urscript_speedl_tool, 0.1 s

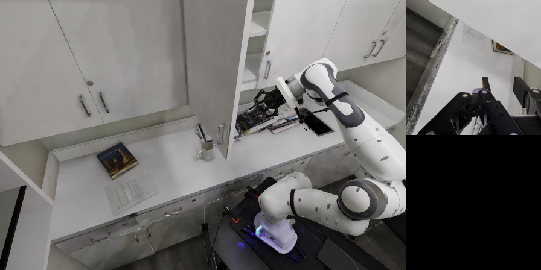R 231 593 739, -76 65 -4, -50 -54 67, 36. Camera 1185, 0 71 71, 100 0 0

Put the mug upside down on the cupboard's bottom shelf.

speedl(in_tool([-0.119, 0.022, 0.087, -0.26, 0.37, 0.12]), a=5)
rq_move(153)
